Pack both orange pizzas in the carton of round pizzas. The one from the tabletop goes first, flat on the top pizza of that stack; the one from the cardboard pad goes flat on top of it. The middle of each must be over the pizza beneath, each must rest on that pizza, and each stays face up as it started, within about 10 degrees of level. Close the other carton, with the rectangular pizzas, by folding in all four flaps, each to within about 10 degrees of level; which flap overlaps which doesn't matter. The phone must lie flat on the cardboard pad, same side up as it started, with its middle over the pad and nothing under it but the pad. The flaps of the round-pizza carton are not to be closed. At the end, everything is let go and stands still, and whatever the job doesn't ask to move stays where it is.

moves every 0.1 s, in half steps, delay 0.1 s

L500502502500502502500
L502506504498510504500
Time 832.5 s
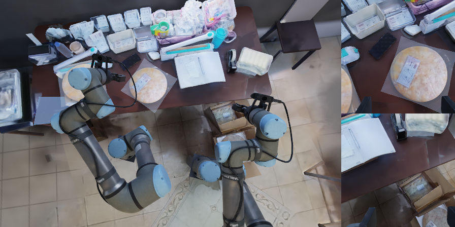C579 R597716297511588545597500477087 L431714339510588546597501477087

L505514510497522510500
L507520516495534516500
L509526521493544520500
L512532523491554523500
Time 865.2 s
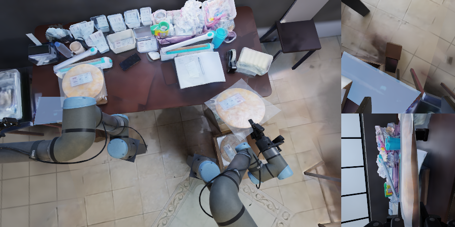C579 R624753285469533589509594468019 L291735267500600500420500440087

R665630473490512493490
R667650455490514495490
R660670436490512497490
R647688416492510497490
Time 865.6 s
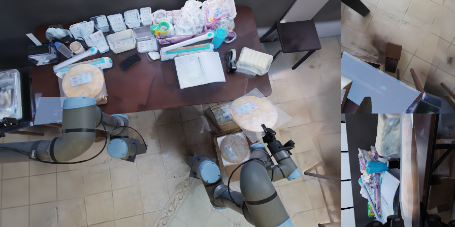C579 R654779278478540589510592461019 L291735267500600500420500440087

R630702399492508499490
R609714387494508498490
R582718378496508500490
R552718374498506500490
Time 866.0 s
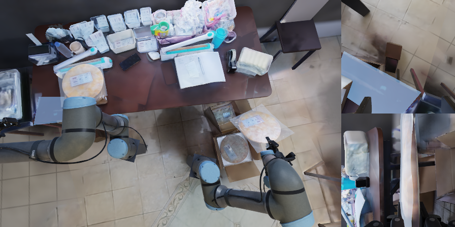C579 R675818258483544588509590457019 L291735267500600500420500440087

R526712378500504502490
R503702384500504502490
R485688395502504502490
R470668408504504502490
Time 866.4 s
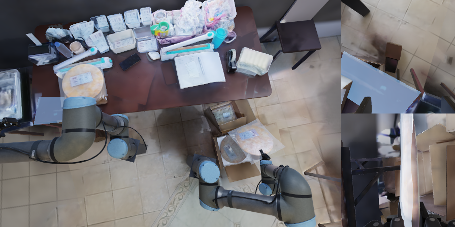C579 R677855236485544589507590457019 L291735267500600500420500440087

R463642424504504502490
R462614440504504502490
R467584458
R478552475
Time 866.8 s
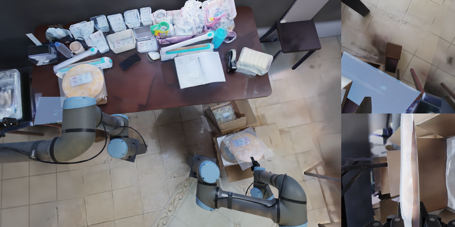C579 R671878225486541590506591459019 L291735267500600500420500440087

R489524489
R498506496
hold
hold
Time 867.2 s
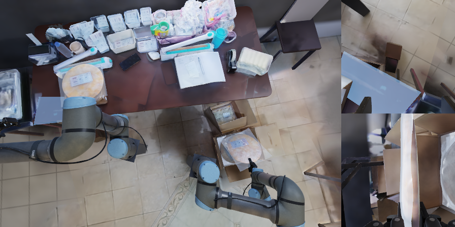C579 R670880223486541590506591459019 L291735267500600500420500440087

hold
R500514500502500500490
R500526500
R500534502
R500532502
R500526502
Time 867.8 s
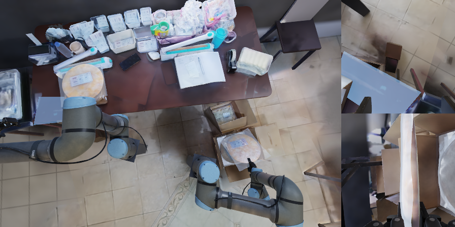C579 R670886223486541590506591460019 L291735267500600500420500440087

R498526502502500500490
R498528504
R498534504504500500490
R500532504
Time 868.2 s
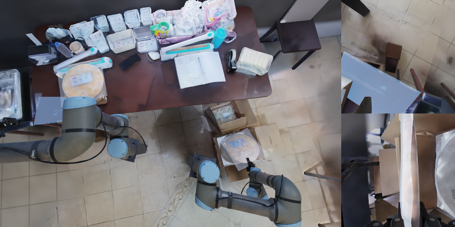C579 R669891224486540591506592461019 L291735267500600500420500440087

R500528504
R500526502
R500528504502500502490
R500532504
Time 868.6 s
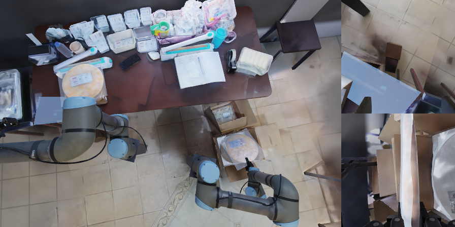C579 R670896224486539591506592462019 L291735267500600500420500440087

R498534504
R498528504
R498528504502500500490
R500528504
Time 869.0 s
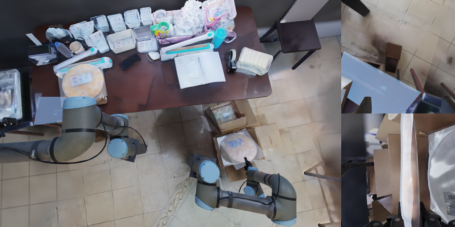C579 R669901225486538591506592462019 L291735267500600500420500440087

R498532504
R498532504502500502490
R498528504
R500526502
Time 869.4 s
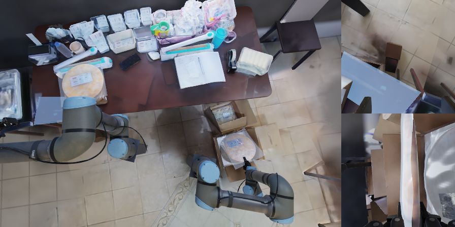C579 R669907225486537592505593464019 L291735267500600500420500440087

R500526502502500500490
R500526502
R498524504
R498520502502500500490
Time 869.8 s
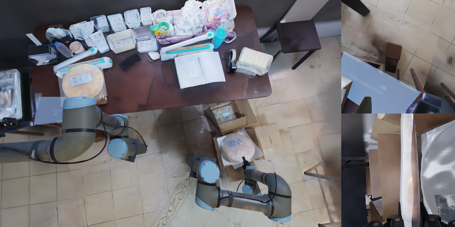C579 R669912225486536592505593464019 L291735267500600500420500440087

R498520502
R500516502
R500514502502500502490
R500512502
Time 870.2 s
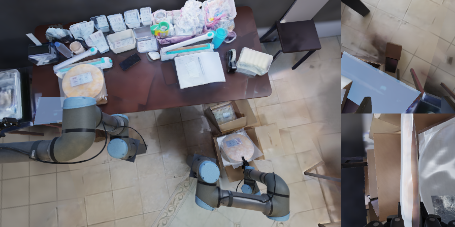C579 R669915225486535592505594465019 L291735267500600500420500440087

R498514502
R498512500
R500512500502500500490
R500510502
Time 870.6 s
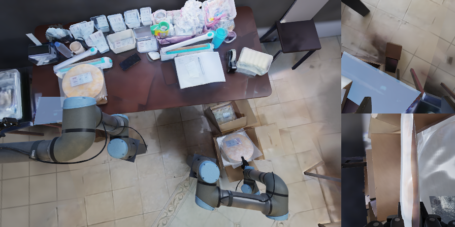C579 R669917225485535593505594466019 L291735267500600500420500440087

R500510502
R498508502
R498506500
R498506500
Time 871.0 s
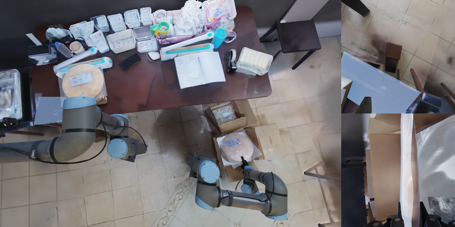C579 R669918225486534593505594466019 L291735267500600500420500440087

R498506500
R498508502502500500490
R498506502
R498506502
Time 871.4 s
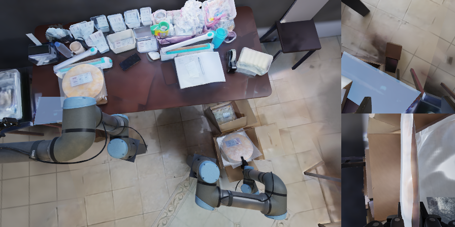C579 R670919225486534593506594467019 L291735267500600500420500440087

R498506502
R498508502
R498506502
R498506502
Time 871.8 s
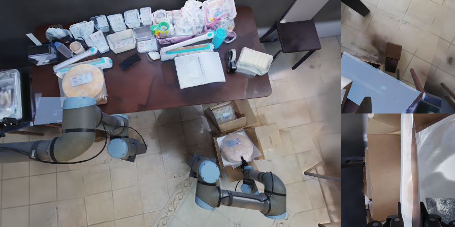C579 R670920225486534593506594467020 L291735267500600500420500440087

R498506502502500502490
R498506502
R496504502
R496502502
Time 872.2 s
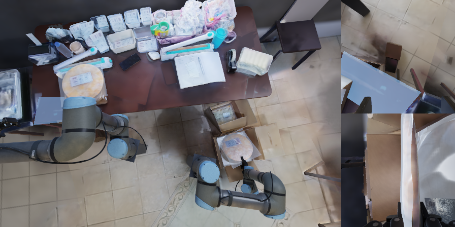C579 R670921225486533593505594468020 L291735267500600500420500440087

R496500502
R496500502
R496500502
R496500502
R496500502
R496500502
R496500502
R496500502
R496500502
R496500502
R496500502
R496500502500500502514
R496500502500500502512
R496502502500500502524
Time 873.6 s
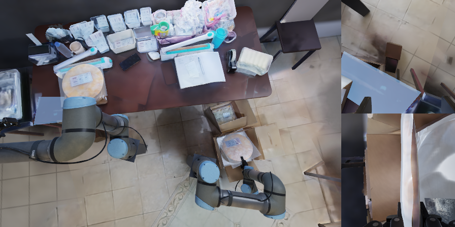C579 R669921225485533593505594468025 L291735267500600500420500440087

R498506502500500500518
R498514502490500499529
R500522502480500495519
R498528500474500496531
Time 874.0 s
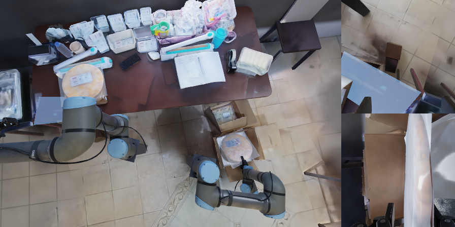C579 R669924226486538591506592462057 L291735267500600500420500440087

R504528500474500496519
R502530500476500498521
R500532500480500497510
R498524500486500499506
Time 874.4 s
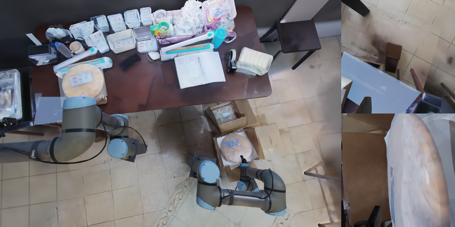C579 R669929226487552584508585449083 L291735267500600500420500440087

R498526500488500499505
R498528500486500499505
R500528498488500499505
R502526498488500499500
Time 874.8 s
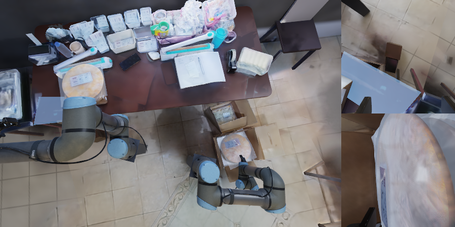C579 R669934226488559580509581442087 L291735267500600500420500440087

R500530498486500497500
R500526498488500497500
R501512488494500498500
R501500480
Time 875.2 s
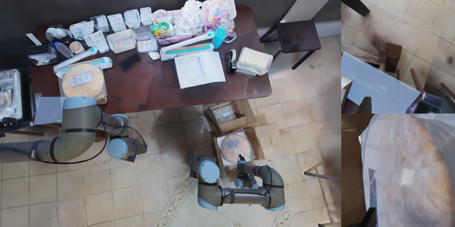C579 R669938225488564576510577437087 L291735267500600500420500440087

R506496472
R510494471
R510492471
R510492471
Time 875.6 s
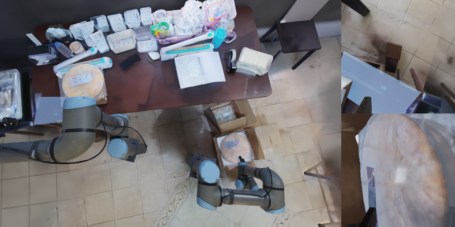C579 R669937220488564576509577437087 L291735267500600500420500440087

R510484473
R508480473
R507474478
R505474480
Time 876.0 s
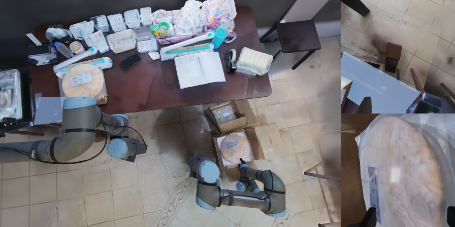C579 R670934216488564576510577437087 L291735267500600500420500440087

R505480486
R505478488
R505474488
R505478488
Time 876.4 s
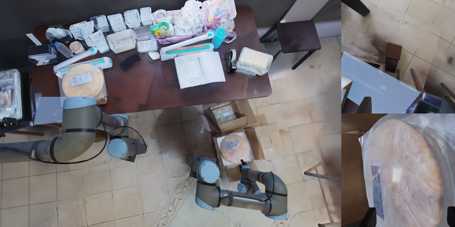C579 R671930214488564576510577437087 L291735267500600500420500440087

R503478490498500500488
R503474490498500500488
R503476492498500500489
R505476490500500500492
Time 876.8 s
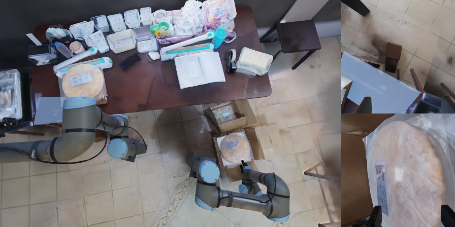C579 R671926212488564576510577436075 L291735267500600500420500440087

R503474490500500500492
R503476490500500500493
R504488494
R502498498
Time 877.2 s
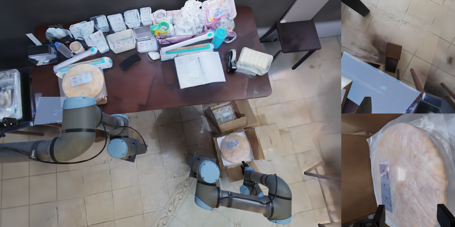C579 R671923211488564576509577437068 L291735267500600500420500440087

R504498498
R504498498
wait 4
R506492508
R522470529500496498500
R544436563500490496500
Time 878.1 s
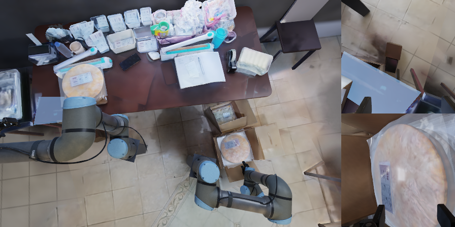C579 R673921212488564576510577436068 L291735267500600500420500440087

R565400602500484494500
R571366640499480492500
R566336678501476492500
R548310713503474490500
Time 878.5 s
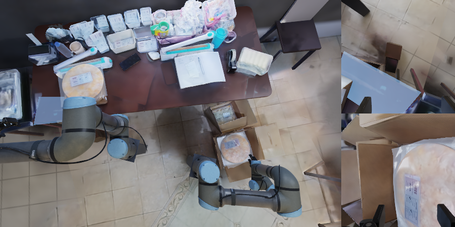C579 R685898236482565574521576438068 L291735267500600500420500440087

R520288745505470492500
R500360662504480494500
R473350672506478496500
R437322700508474495500
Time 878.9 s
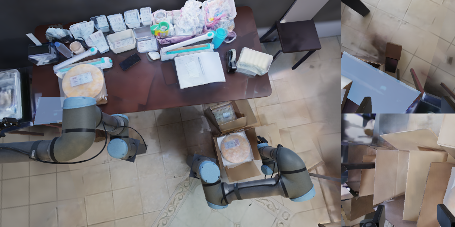C579 R687869269474564572532576444068 L291735267500600500420500440087

R443342678508476495500
R413342668508476495500
R371322679510472497500
R384340658508476497500
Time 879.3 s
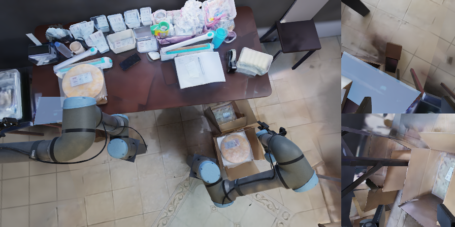C579 R670834307463561570544578455068 L291735267500600500420500440087

R366350631510476497500
R328340625510472499500
R347358608510474499500
R347372580508478501500
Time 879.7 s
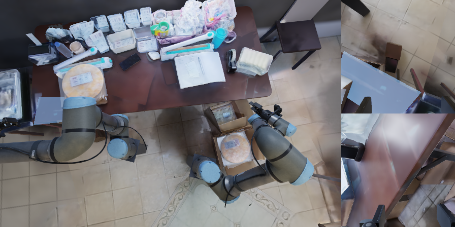C579 R642805330452557567551580468068 L291735267500600500420500440087

R328370567508476503500
R272332573512468503500
R300362539510470505500
R333390517508476503500
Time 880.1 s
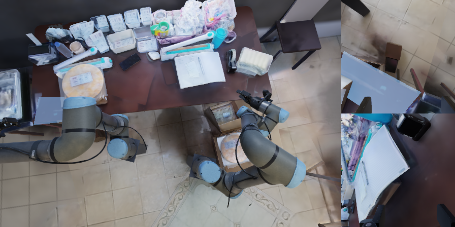C579 R609780341441553561554582482068 L291735267500600500420500440087

R374422504506482504500
R424454501504490502500
R466482500
R492496501
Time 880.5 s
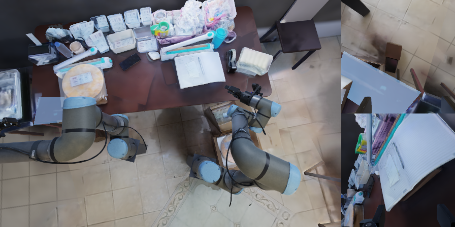C579 R593769341435550558554583488068 L291735267500600500420500440087

hold
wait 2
R491500511500498502500
R474498540498494502500
R443494584498488504500
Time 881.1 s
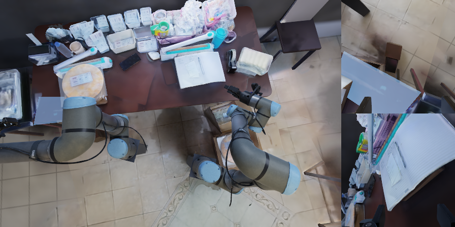C579 R591769343434549557553584489068 L291735267500600500420500440087

R408494626498484504500
R364496657499478508500
R317500676497474508500
R263506682497470510500
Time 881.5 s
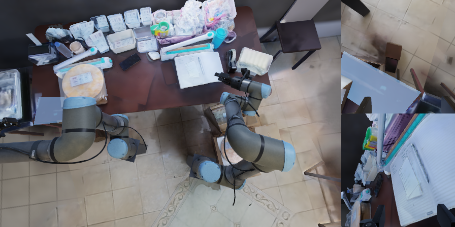C579 R568768370425547547551586495068 L291735267500600500420500440087

R335508613498482506500
R304516601497480508500
R244522599495474510500
R271520583495476510500
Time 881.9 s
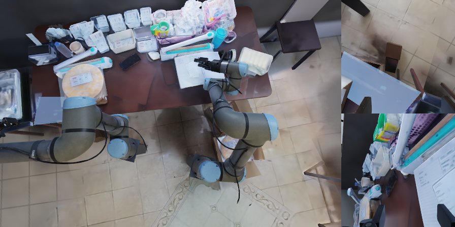C579 R527769393417543534546589501068 L291735267500600500420500440087

R255528552495476510500
R203536527493472510500
R237532521495476508500
R243538486493476508500
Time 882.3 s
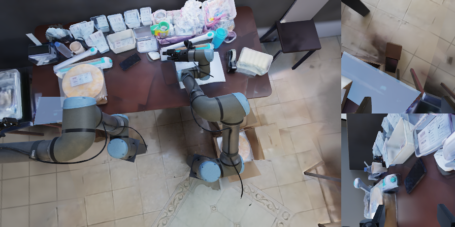C579 R477775400409539518540592505068 L291735267500600500420500440087

R212544454491472511500
R247540454493476508500
R275542430493478508500
R267542405493478508500
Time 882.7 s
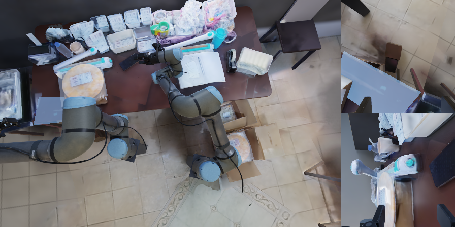C579 R437780394406534505534594506068 L291735267500600500420500440087

R296538415492478506500
R336536412492482505500
R350534409492484505500
R330540387490482507500
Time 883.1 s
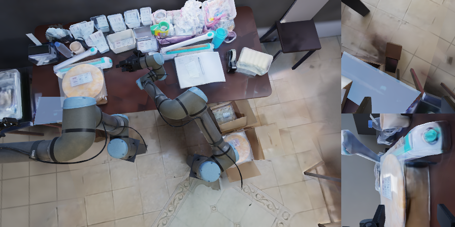C579 R399787375405529489529596505068 L291735267500600500420500440087

R401528428494488502500
R460516469
R490506493
R498504498
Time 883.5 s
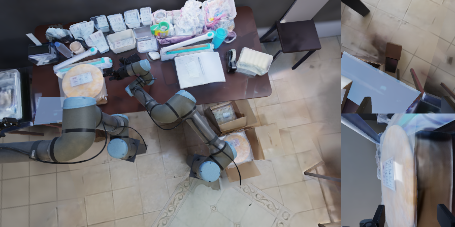C579 R386789366405528484527596505068 L291735267500600500420500440087

R500506498
R500506498
R500506498
R498504498
hold
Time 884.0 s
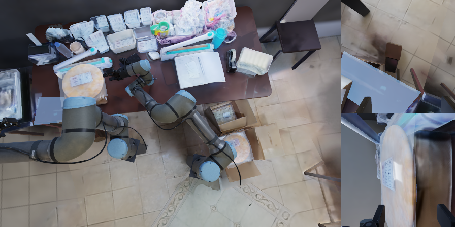C579 R386790366405528484528596505068 L291735267500600500420500440087

hold
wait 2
R492502501
R486502499
R480504497
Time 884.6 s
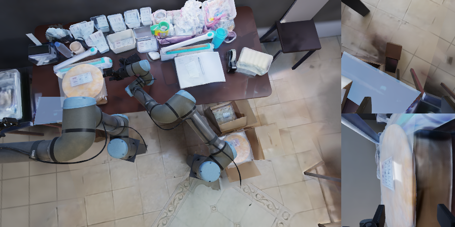C579 R385790366405528483527596505068 L291735267500600500420500440087

R482504497
R484504497
R486504497
R490502497
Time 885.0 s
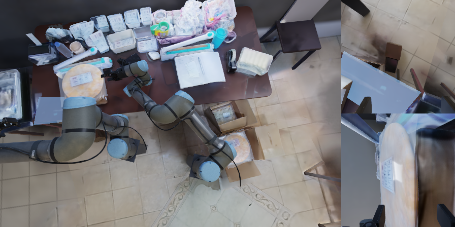C579 R382791365405528483527596505068 L291735267500600500420500440087

R490502499
R490502499
R490502499
R492502499
